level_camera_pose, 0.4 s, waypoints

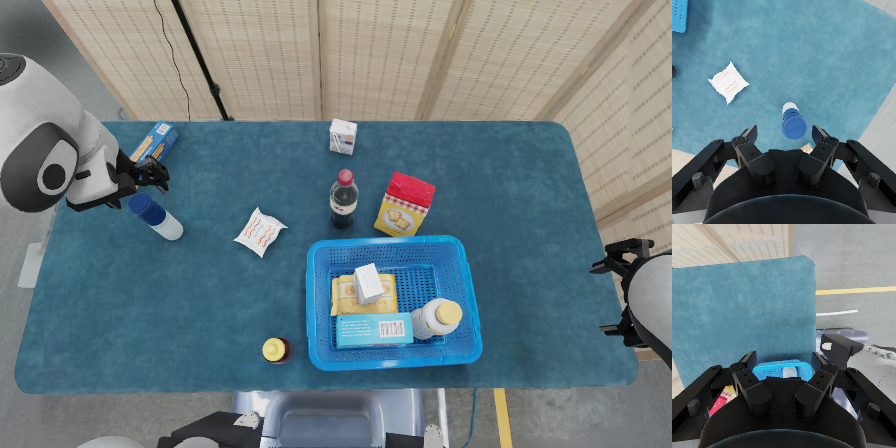R 429 549 91, 0 100 0, -9 0 -100, 84. L -375 636 304, 1 100 1, -93 1 -37, 85. Camera 848, 2 93 36, 100 -2 0
R607637273500600500491500400084 L406659326501600501407501463085

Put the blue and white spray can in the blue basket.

R607637273500600500491500400085 L402657328501600500408501462085
